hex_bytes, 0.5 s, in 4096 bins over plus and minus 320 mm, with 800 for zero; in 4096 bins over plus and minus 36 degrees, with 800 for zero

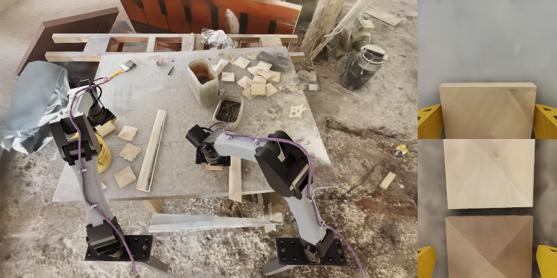R 1 826 455, 3 94 34, 100 -1 -8, 80. L -498 830 634, -15 98 14, 69 0 73, 68. Camera 843, -2 83 56, 100 2 0

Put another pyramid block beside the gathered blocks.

83A9876A69038A868804F7B18846127768B18D9662
